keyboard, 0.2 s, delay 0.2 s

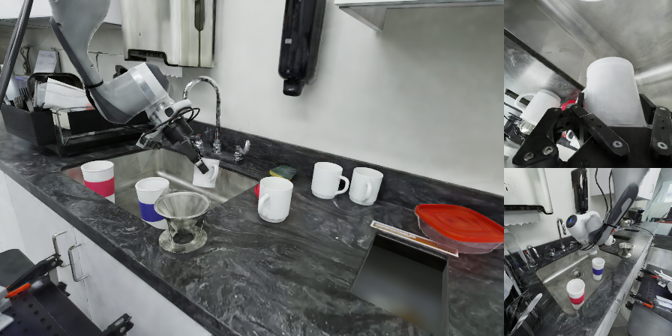R -111 307 746, 64 73 -22, -5 33 94, 69. Camera 498, 3 36 93, 100 -8 0

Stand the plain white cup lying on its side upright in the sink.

> a5 f41 w13 i4 e3 l2 x41
